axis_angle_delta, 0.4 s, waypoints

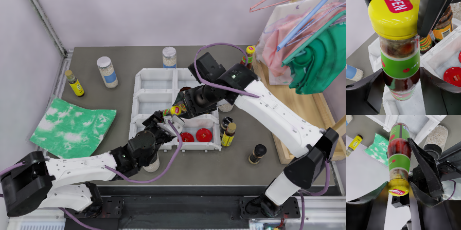R 247 4 275, 23 41 -88, -86 -34 -38, 31. L 267 51 194, 90 -43 -13, -43 -76 -48, 51. Camera -166 7 969, 49 2 -87, 0 -100 -2

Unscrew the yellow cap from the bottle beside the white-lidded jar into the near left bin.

right position: 0.2 0.2 0.6; rotation: -0.23 -0.44 0.87 27.2; gripper: 0.0
left position: 0.0 0.0 0.1; rotation: 0.02 -0.17 0.99 0.3; gripper: 1.0
